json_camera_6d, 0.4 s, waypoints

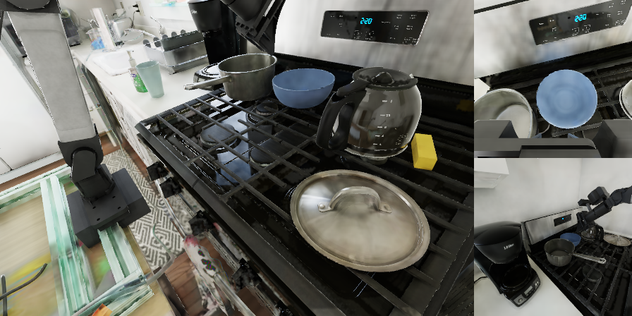R 71 -271 571, 70 20 69, 47 60 -65, 40. Camera 352, -12 -78 -62
{"arm": {"position": [0.071, -0.271, 0.571], "rotation": [0.537, -0.778, -0.327, 0.470, 0.598, -0.650], "gripper": 0.040}}

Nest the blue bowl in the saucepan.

{"arm": {"position": [0.192, -0.208, 0.552], "rotation": [0.668, -0.654, -0.353, 0.344, 0.693, -0.633], "gripper": 0.041}}
